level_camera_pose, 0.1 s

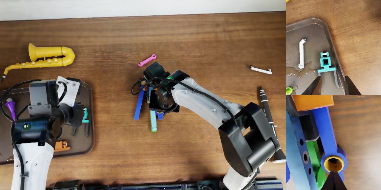R 67 830 271, -5 100 6, 99 6 -13, 0. L -209 700 231, 11 86 51, 98 -1 -19, 26. Camera 890, 0 93 36, 100 0 0
R517708318495600506599506487000 L448675308511586551598499481026

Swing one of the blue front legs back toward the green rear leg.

L447679307509587548598500481026
